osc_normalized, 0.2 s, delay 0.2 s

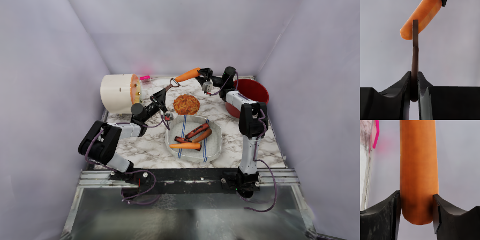R 551 -36 249, 19 98 3, 20 -7 98, 40. L 400 133 251, 69 -70 18, 11 -15 -98, 10. Camera -110 16 853, 49 3 -87, 7 -100 0

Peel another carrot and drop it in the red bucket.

[0.000, 0.000, 0.000, 0.000, 0.000, 0.000, 1.00, 0.004, -0.002, -0.003, 0.000, 0.000, 0.000, 1.00]
